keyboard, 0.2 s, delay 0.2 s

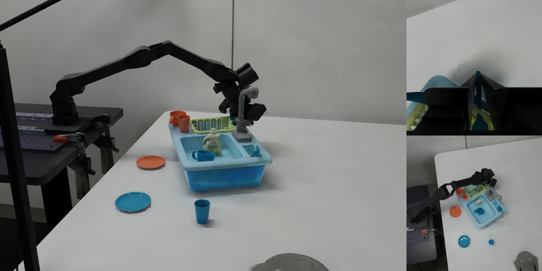R 168 490 1370, 48 82 32, 65 -8 -76, 9. Camera 590, 0 37 93, 100 0 0

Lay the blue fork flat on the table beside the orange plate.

> r1 x5
